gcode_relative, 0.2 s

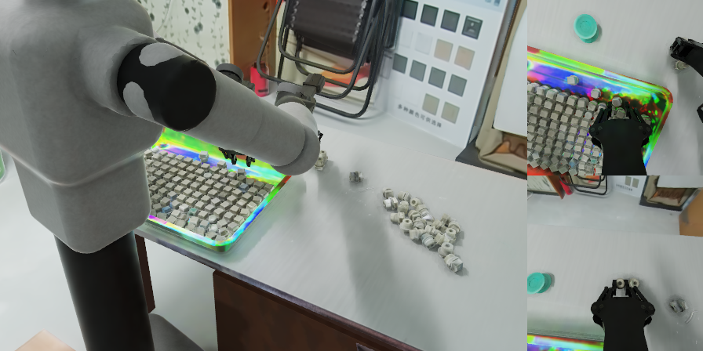R 635 19 52, 64 21 -74, 31 -95 0, 18. L 442 79 62, 34 18 -93, 47 -88 1, 29. Camera -366 -699 777, 62 55 -56, 66 -75 0

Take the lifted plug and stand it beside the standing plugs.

T1 G91 G1 X0.2 Y0.2 Z-11.6 A0.0 B0.0 C0.0 S4.4
T2 G91 G1 X0.7 Y-0.1 Z-12.4 A0.0 B0.0 C0.0 S29.6
